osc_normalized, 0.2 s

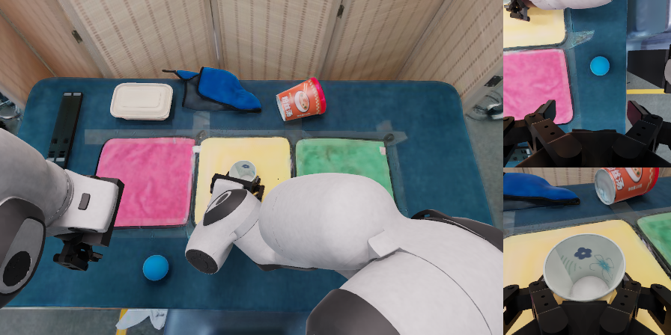R 549 17 45, 79 -18 -59, -21 -98 2, 66. L 330 246 307, 1 1 -100, -100 4 -1, 85. Camera 215 -35 869, 41 4 -91, 5 -100 -2

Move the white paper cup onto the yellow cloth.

[-0.002, -0.002, 0.000, 0.000, 0.000, 0.000, -0.55, 0.000, 0.000, 0.000, 0.000, 0.000, 0.000, -1.00]
